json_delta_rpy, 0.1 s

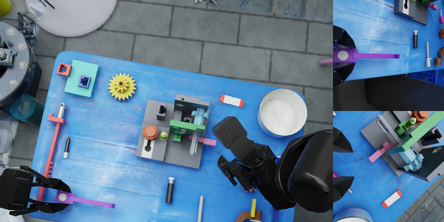R 286 -147 82, 29 17 -94, 63 -77 6, 40. L 187 235 51, -11 -69 -71, -99 16 0, 24. Camera 172 0 1089, 21 0 -98, 1 -100 0

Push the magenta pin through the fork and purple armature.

{"right": {"position": {"x": -5.9, "y": -6.8, "z": -0.1}, "rotation": {"roll": 0.4, "pitch": -1.2, "yaw": -7.0}, "grip": 0.43}, "left": {"grip": 0.00}}
